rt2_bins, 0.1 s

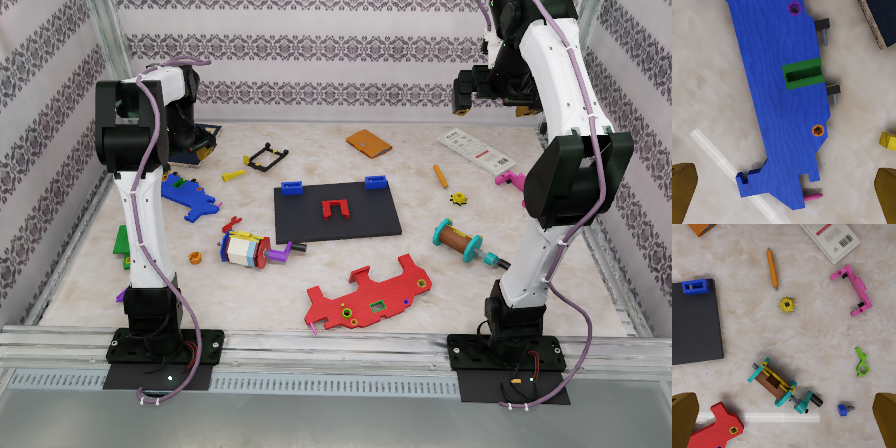R 305 -275 314, 44 0 -90, 0 -100 0, 93. L 410 352 99, 16 20 -97, 76 -65 -1, 93. Camera -534 -14 820, 73 2 -69, 2 -100 0

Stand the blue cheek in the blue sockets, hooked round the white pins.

0 128 128 128 128 128 128 0 129 129 125 128 129 132 0
